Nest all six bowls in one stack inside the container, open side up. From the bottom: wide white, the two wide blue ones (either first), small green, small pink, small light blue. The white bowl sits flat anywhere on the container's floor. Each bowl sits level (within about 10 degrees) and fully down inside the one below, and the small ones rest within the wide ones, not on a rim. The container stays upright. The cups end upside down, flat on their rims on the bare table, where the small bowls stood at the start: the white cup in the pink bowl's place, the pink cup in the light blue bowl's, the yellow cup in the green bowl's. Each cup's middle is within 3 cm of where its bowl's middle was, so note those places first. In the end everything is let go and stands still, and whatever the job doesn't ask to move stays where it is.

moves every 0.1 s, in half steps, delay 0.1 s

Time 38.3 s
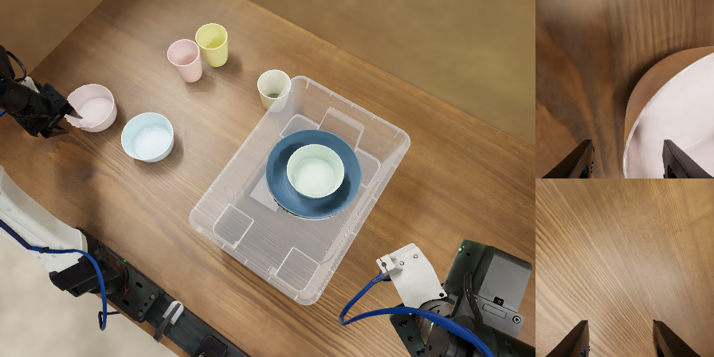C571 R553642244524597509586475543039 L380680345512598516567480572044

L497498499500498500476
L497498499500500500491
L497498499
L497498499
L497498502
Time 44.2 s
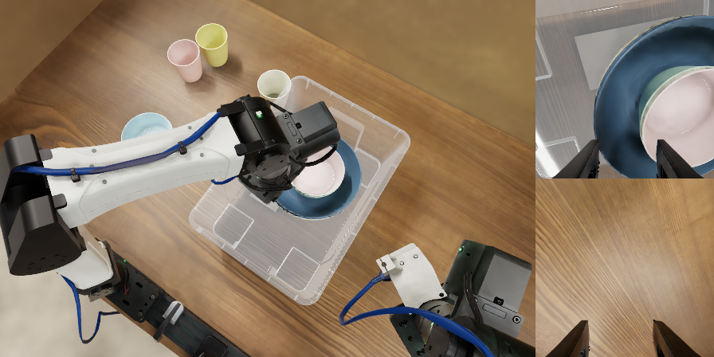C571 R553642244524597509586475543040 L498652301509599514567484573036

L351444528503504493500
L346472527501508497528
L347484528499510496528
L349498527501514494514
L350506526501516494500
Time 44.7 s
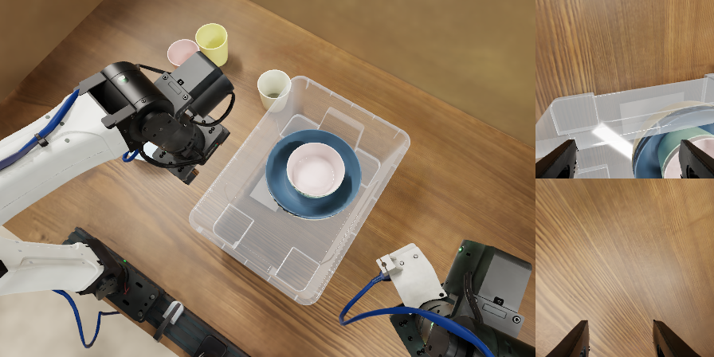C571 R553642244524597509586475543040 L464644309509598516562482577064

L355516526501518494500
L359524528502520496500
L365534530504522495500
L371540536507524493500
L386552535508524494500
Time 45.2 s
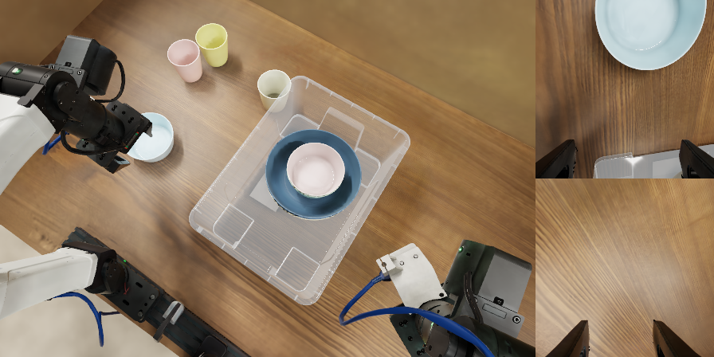C571 R553642244524597509586475543040 L430651316508599514559484579064

L400568535505524494500
L447574525502522496500
L485572517502520496500
L507542507504516495500
L508516502503508493500
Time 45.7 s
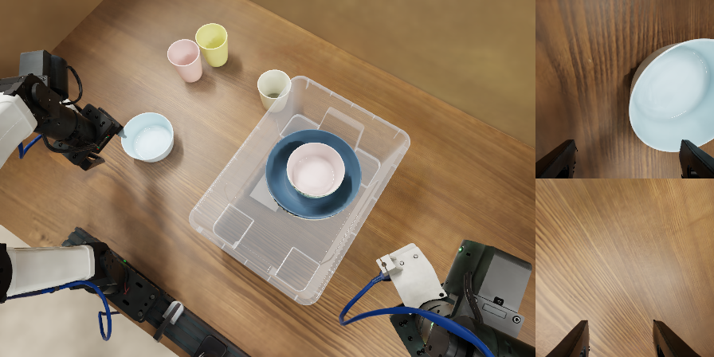C571 R553642244524597509586475543040 L414666322509599514564483575064

L508498504504506495500
L506494508505504494500
L505494507505502494500
L505494507505502494500
L505494507
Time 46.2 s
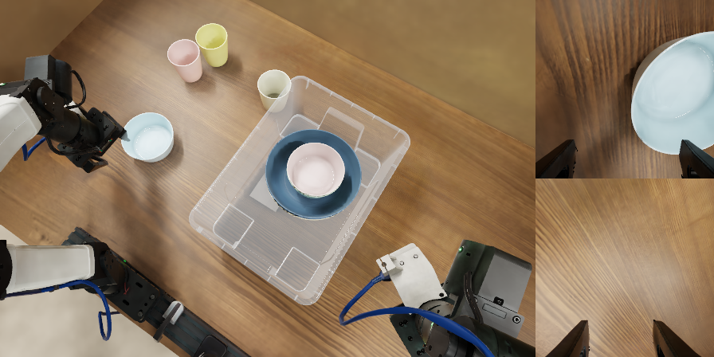C571 R553642244524597509586475543040 L415667322511598514566482573064

L502496503
L499496503
L498496501
L498496501
hold
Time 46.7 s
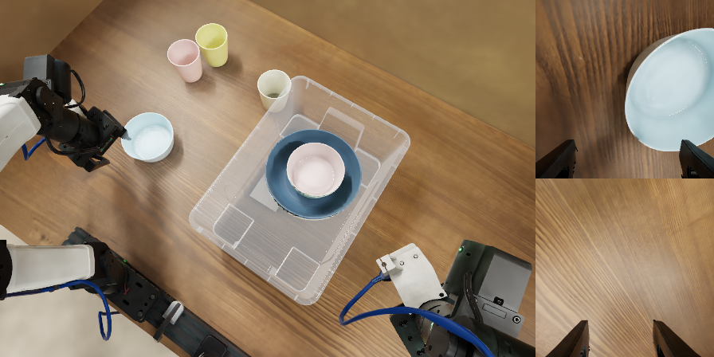C571 R553642244524597509586475543040 L415667322513598515566480573064

hold
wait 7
L502532506
L505564511
L509582503
L513590491487500499500
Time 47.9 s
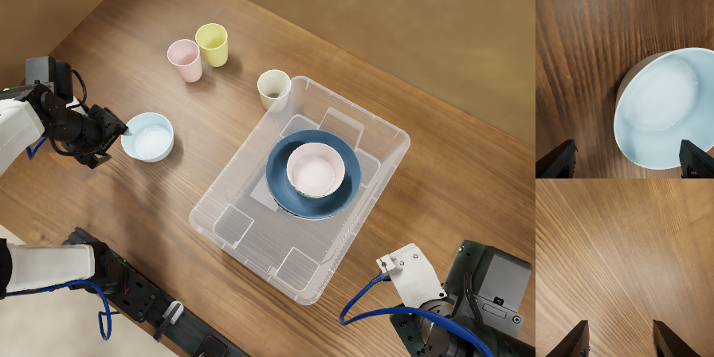C571 R553642244524597509586475543040 L415671326512597521566476571064

L512560489488500501500
L511536488490500500500
L508518490493500500500
L508516490493500500500
L508518490493500500460
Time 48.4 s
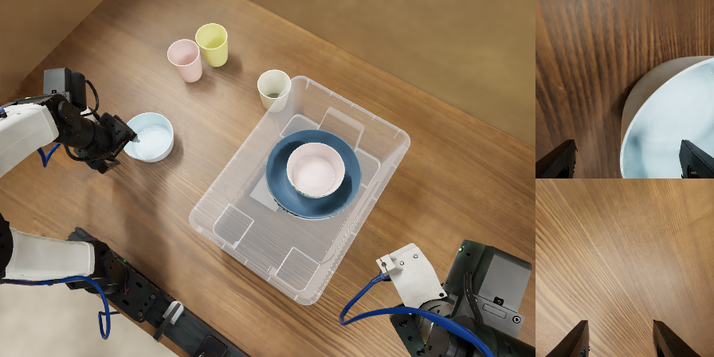C571 R553642244524597509586475543040 L416678326512597519566478572064

L508518490493500500460
L503514491493500500460
L501508494496498501475
L501504497498500501490
hold
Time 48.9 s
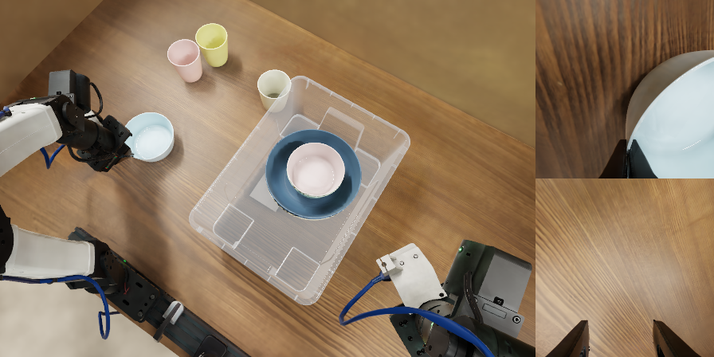C571 R553642244524597509586475543040 L417680325513598517566479572003

hold
hold
L510468500
L521434505
L547392509
L565358528514498500499
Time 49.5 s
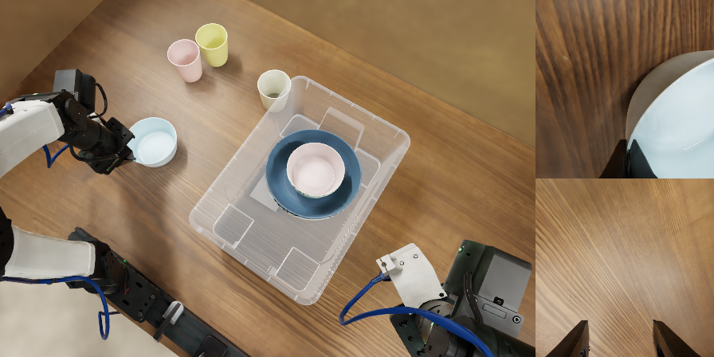C571 R553642244524597509586475543040 L420677321513599508567485573003

L587340534522496500499
L599340524519492499499
L612352507515490497499
L618360498514488495499
L629378486514486495499
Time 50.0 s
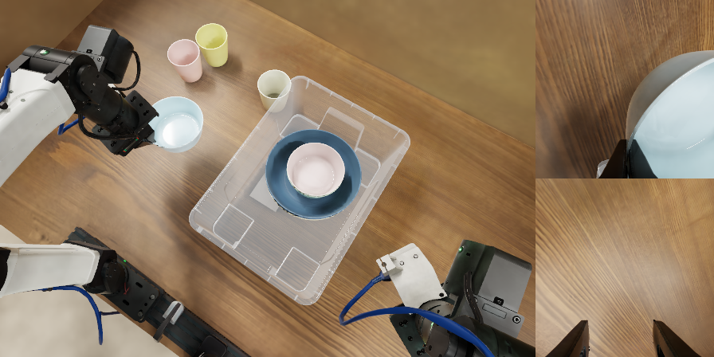C571 R553642244524597509586475543040 L438654321511599509572486568003

L637392476513484494499
L644422466508484494499
L646444462507482495499
L648474461505480497499
L648494461504480495499
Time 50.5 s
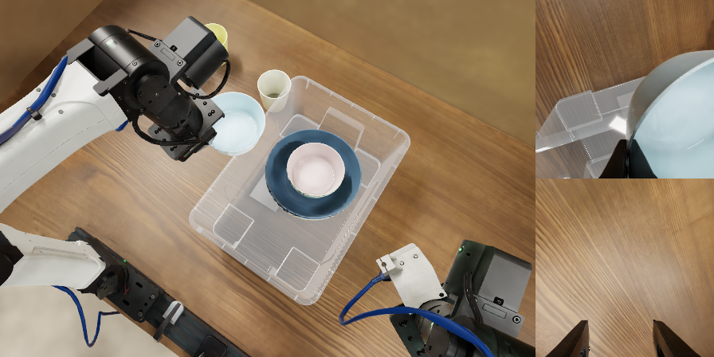C571 R553642244524597509586475543040 L472637311512599512574483565003

L643522464504480495499
L643540471505482494499
L632556476506484491499
L624566479504486492499
L582570492505486494499
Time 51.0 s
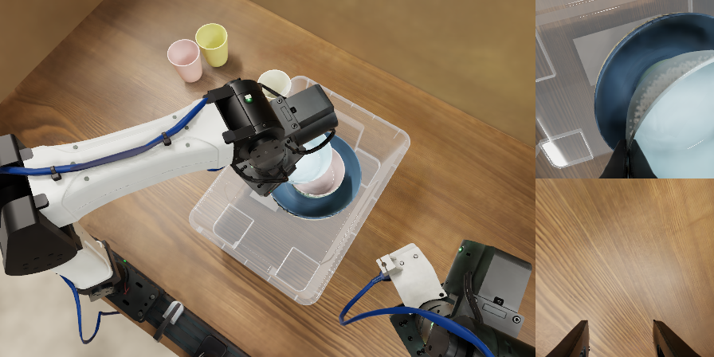C571 R553642244524597509586475543040 L502650300510599512572484567003

L546574502504488495499
L512560511504490495499
L494554509501494502499
L493532507
L495512506
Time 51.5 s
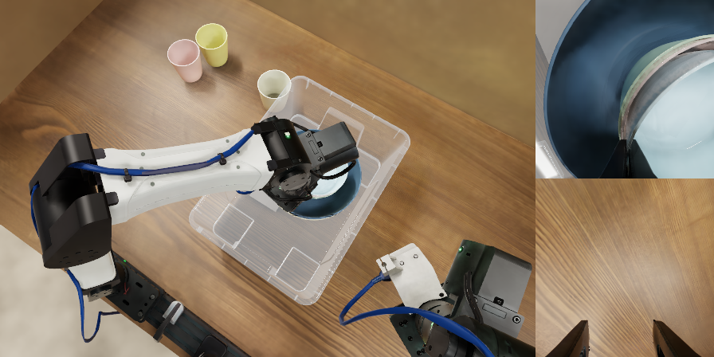C571 R553642244524597509586475543040 L511665299512598515569481570003

L497500507
L500498507
L500498507
L498498508
L500498507
L501498504
L499498503
L499498503
L499498503
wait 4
L501498502500500500535
L501498502500500500535
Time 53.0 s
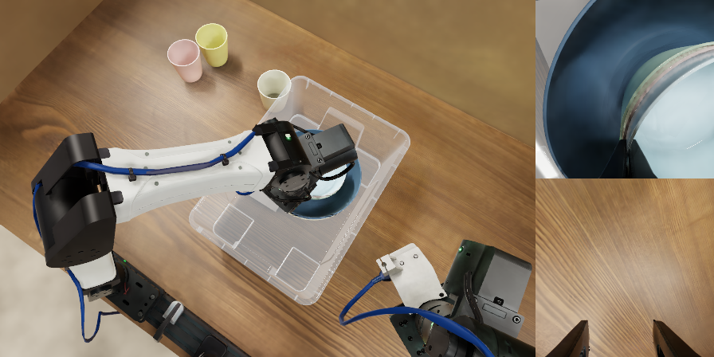C571 R553642244524597509586475543040 L510666299512598515569481570009

L501498502500500500521
hold
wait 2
L503464505500502500500
L506430508503506501500
L500410532511532505500
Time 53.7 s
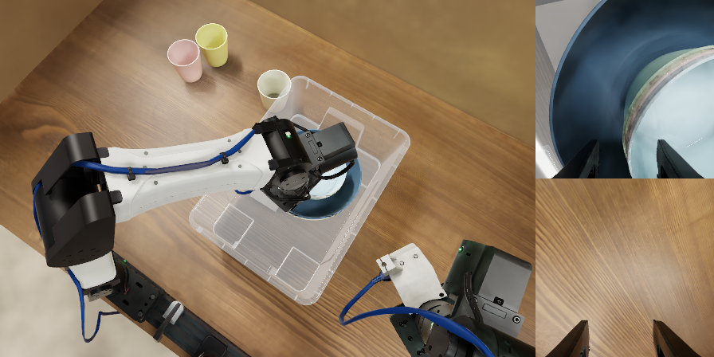C571 R553642244524597509586475543040 L509664300510599514569483571036

L488410552518558512500
L472420568527580518500
L465428573531594520500
L458436573536602521500
L453432576539606517500
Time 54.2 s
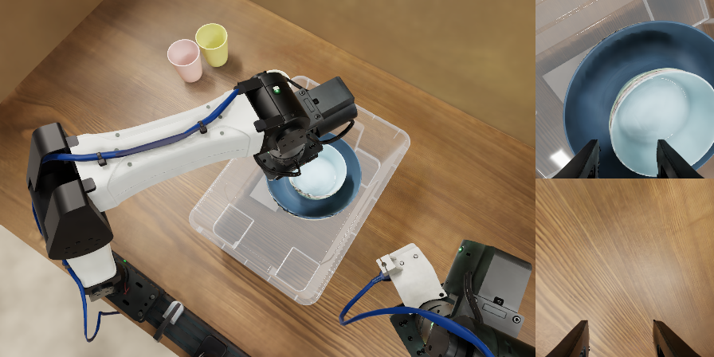C571 R553642244524597509586475543040 L504651310506598520590485541036

L447436581542608512500
L439450581544608511500
L434480580544606514500
L435502579542606515500
L439516574538608510540
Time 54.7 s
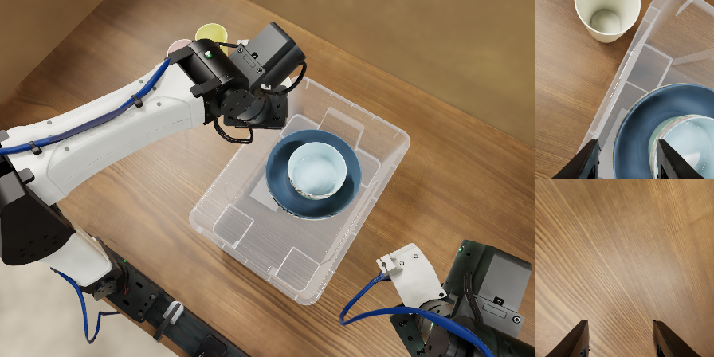C571 R553642244524597509586475543040 L493644331521590539597485482036

L446522567537612504540
L458524556534614496538
L471524547534616489519
L486526539532618480509
L495540535530620477500
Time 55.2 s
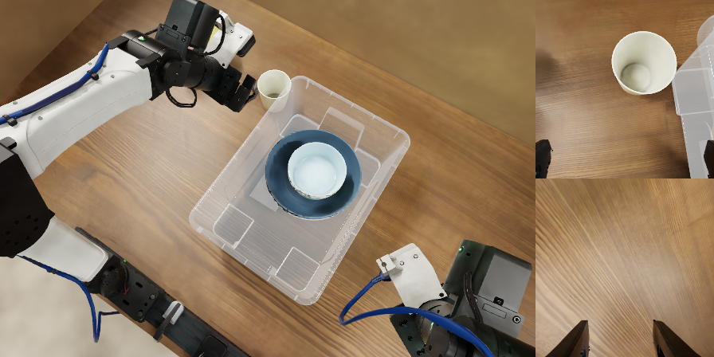C571 R553642244524597509586475543040 L478649352545579541572495431094

L501552526524620471500
L508534533527618462500
L525514539529612451500
L537510543532606444500
L563510524530578452500
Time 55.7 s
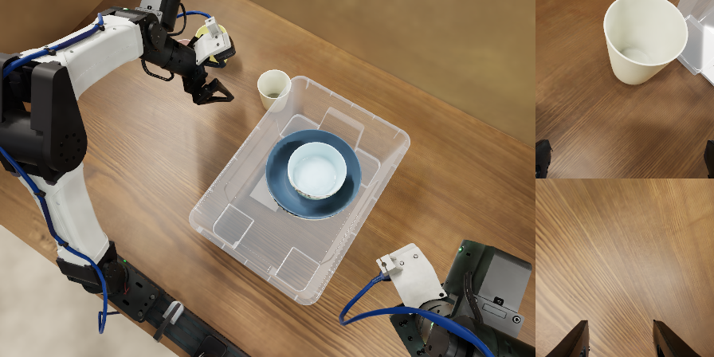C571 R553642244524597509586475543040 L472666362571570504518488402094

L579508508531550461500
L564486494522528472500
L550472492514518478500
L531476493507512483500
L520478498505508487500
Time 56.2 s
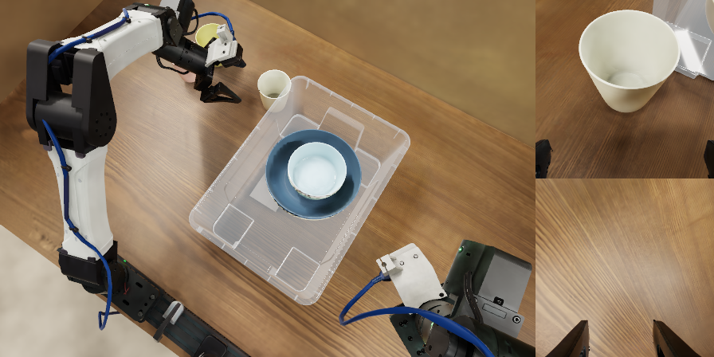C571 R553642244524597509586475543040 L479671364579560492492498400094

L519480496504508488500
L520480498504508488500
L518484497503506491500
L514492495501504494500
L507498495
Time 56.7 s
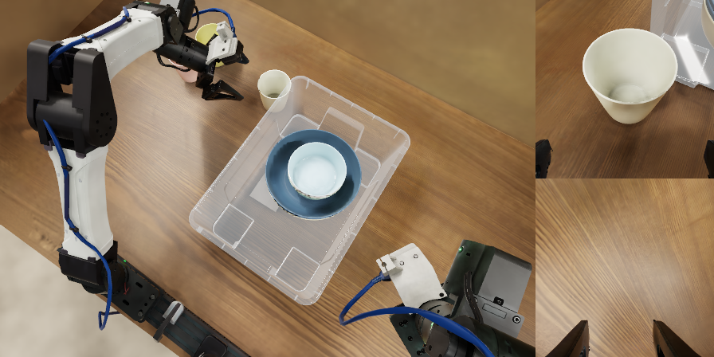C571 R553642244524597509586475543040 L481668364582557492489500401094

hold
hold
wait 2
L526520499
L553538495
L573556483
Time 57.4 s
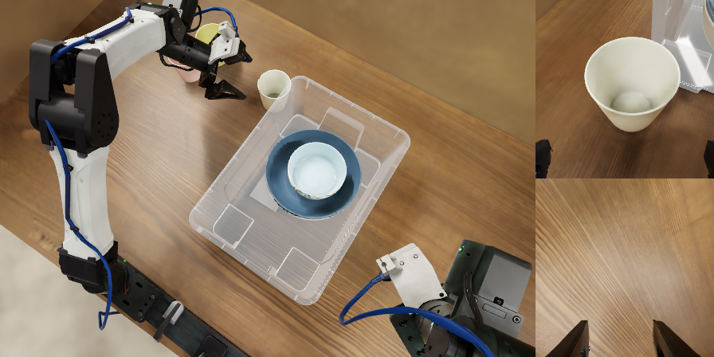C571 R553642244524597509586475543040 L484668366583555493488505401094

L576570469486498505500
L558572472483494507500
L542568476481492508500
L516550484482492510500
L499534488485492510500
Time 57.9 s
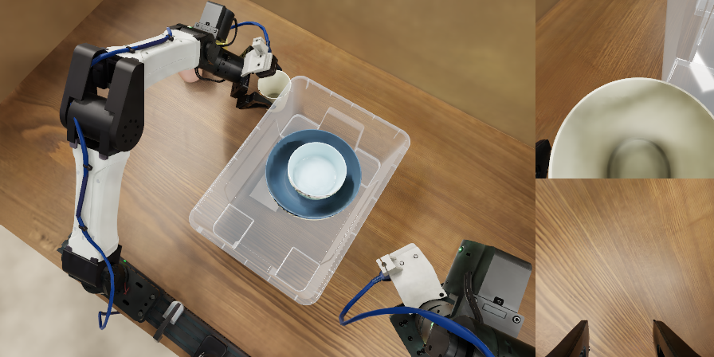C571 R553642244524597509586475543040 L500676363584553491485506401094

L491524494491492508500
L489518495493494507500
L491516494493494507500
L491516494495494506500
L491516494495496506460
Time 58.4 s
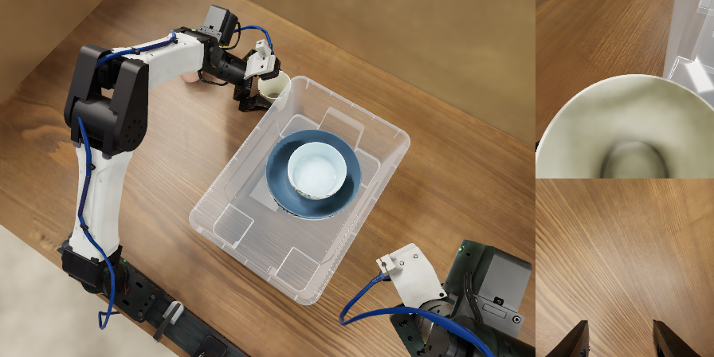C571 R553642244524597509586475543040 L500679363584554491487503401094

L493508497498498504460
L497500499499498503460
L497500499500498500460
L497500499500500500460
L497500499501500502460
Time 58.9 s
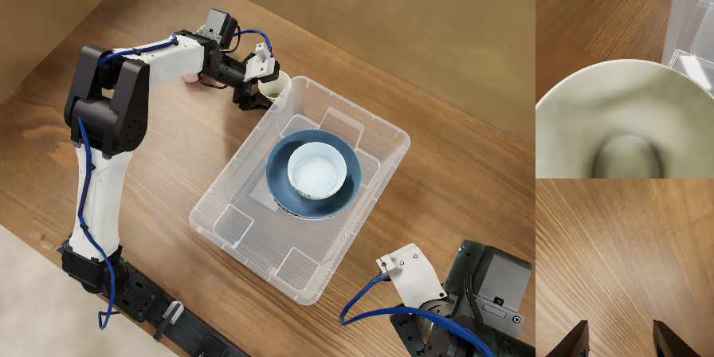C571 R553642244524597509586475543040 L499680362583555491488501401071

L475472495500498507490
L453442491502496513490
L424434475507488539490
L402424475518482558490
L388428468523480572490
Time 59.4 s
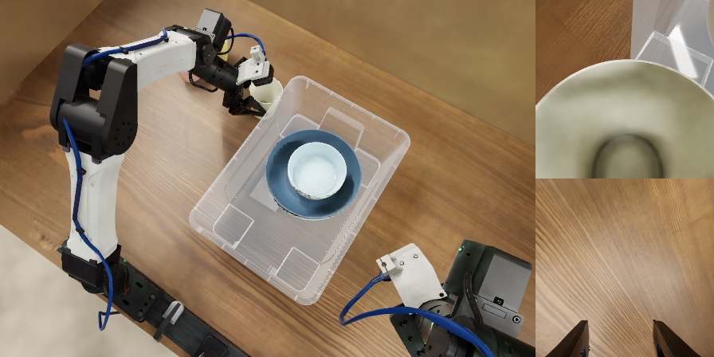C571 R553642244524597509586475543040 L491678355574567489492491401071

L381442466523478579490
L370472454517476583490
L367494442511476585490
L370506439506474589490
L375508443503472593490
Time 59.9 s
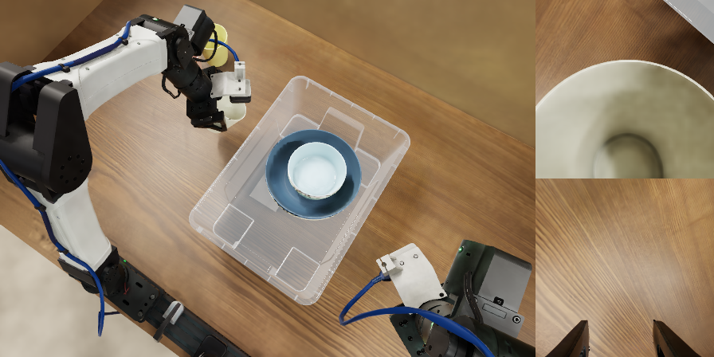C571 R553642244524597509586475543040 L466671341530595497508495400071

L386508452501472597490
L394508457500470598490
L413526473502472587490
L429550486501476575490
L455556502504484548490
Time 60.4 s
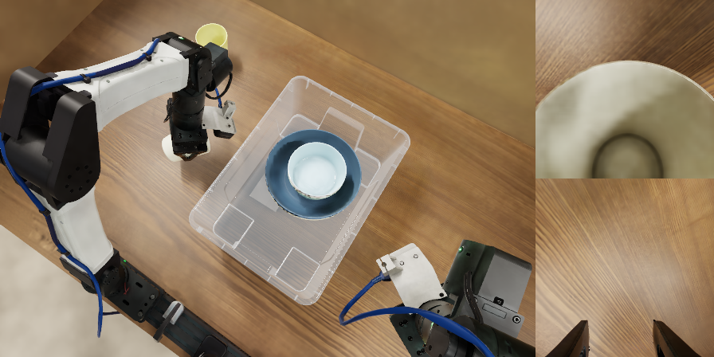C571 R553642244524597509586475543040 L447673327476596489523494403071

L477550509508490526490
L491530511510496510490
L496514508506498505490
L499506506
L502504506
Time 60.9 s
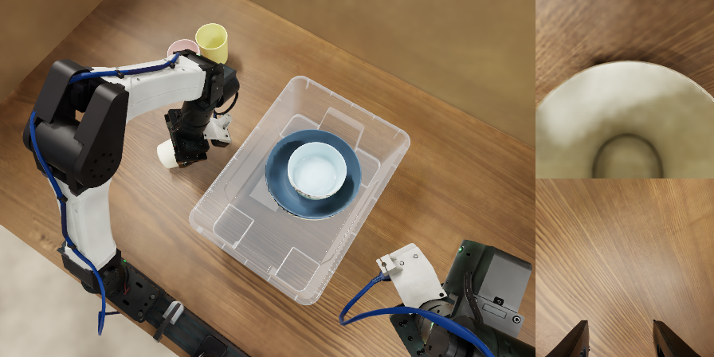C571 R553642244524597509586475543040 L441682326458590487531501405071

L502506506
L502506506
L503504505
L502502503
L503500505
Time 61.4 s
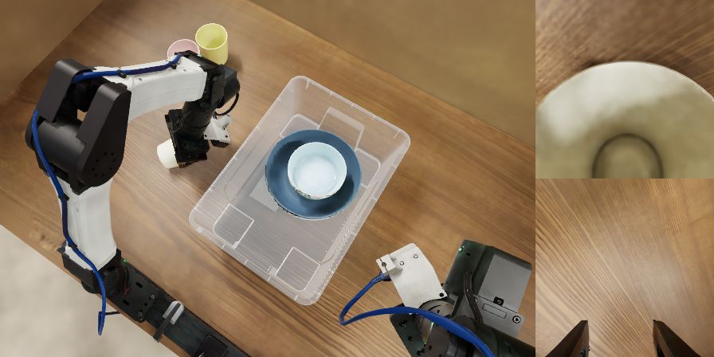C571 R553642244524597509586475543040 L441682326457589487531502405071

L502500503
L502500503
L502500503
L502500503
L502500503
L502500503
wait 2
L502500503500500500525
L502500503500500500525
L501500502500500500521
L501496502
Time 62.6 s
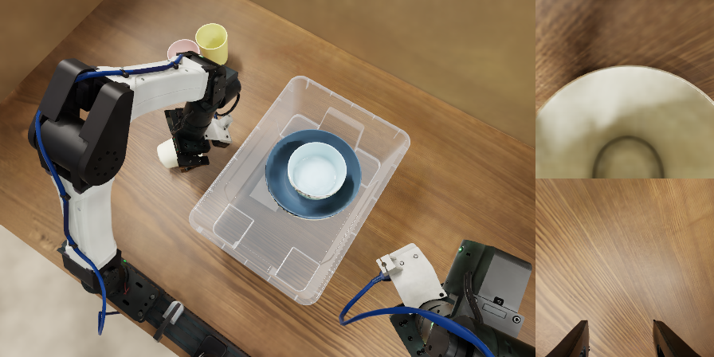C571 R553642244524597509586475543040 L441683327456589487531501405094

L501494502
L501494502
L503492501507500475500
L506490501515500451500
L503480491518502424500
L501474480519506409500
L506482474519510401500
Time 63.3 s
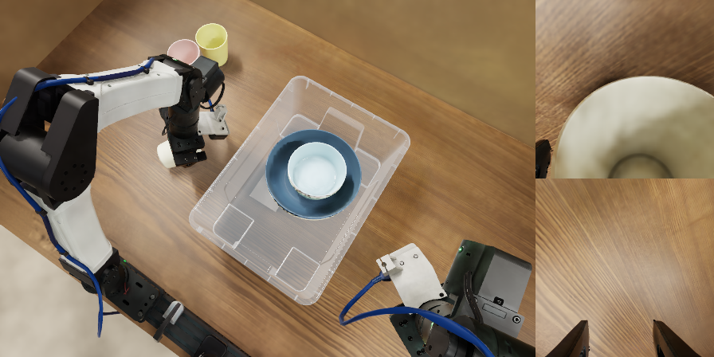C571 R553642244524597509586475543040 L442683331481598502534508406094

L514492464517516398500
L520500459517518395500
L526500457520520391500
L532496458524522391500
L536492458527522389500
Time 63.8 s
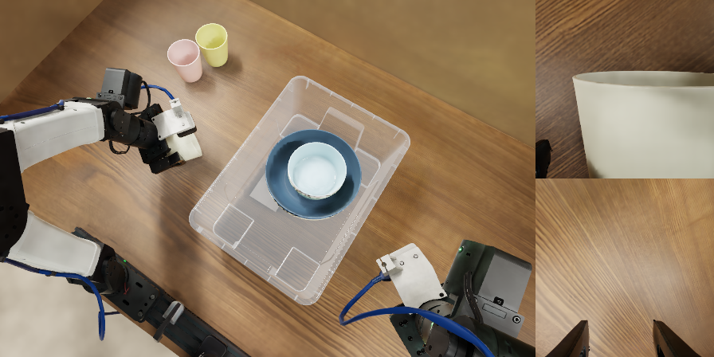C571 R553642244524597509586475543040 L439684331540588524540507408094

L538486457525522402500
L536490450517522415500
L534484454509518440500
L527480462504514461500
L520480469502510474500
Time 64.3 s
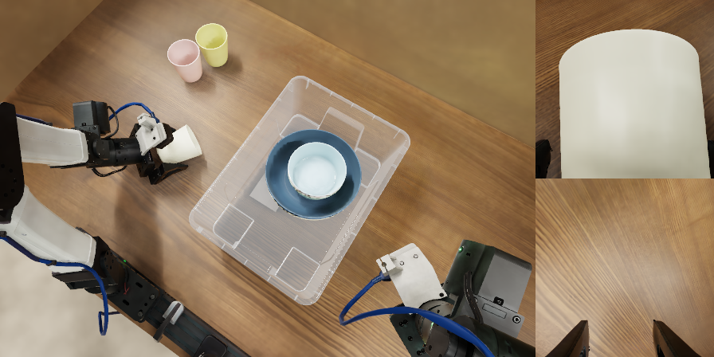C571 R553642244524597509586475543040 L443686330577556531536503407094

L513486476500508483500
L508492477501506487500
L507496478499504488500
L505498479497502492500
L505500487498502494500
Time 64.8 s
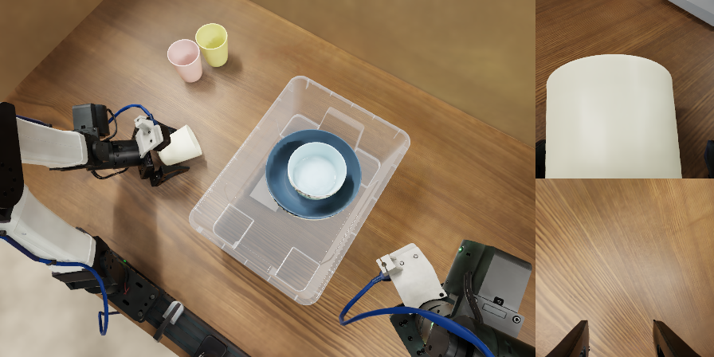C571 R553642244524597509586475543040 L444684328582550530533501406094

L503498493
hold
hold
hold
hold
